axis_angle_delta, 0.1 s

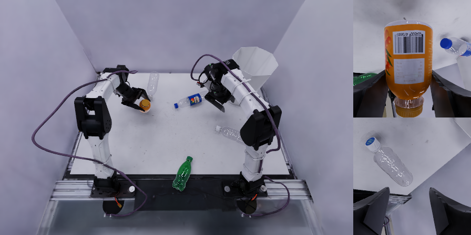R 355 -235 195, 16 -29 -94, 65 -69 32, 64. L 413 185 117, 3 -41 -91, 86 -46 23, 61. Camera -111 10 854, 51 0 -86, 0 -100 0

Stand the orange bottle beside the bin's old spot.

right position: -2.0 1.9 -4.0; rotation: -0.36 0.73 0.58 15.6; gripper: 6.4
left position: -1.8 -1.5 0.2; rotation: -0.49 0.76 0.43 16.3; gripper: 2.0
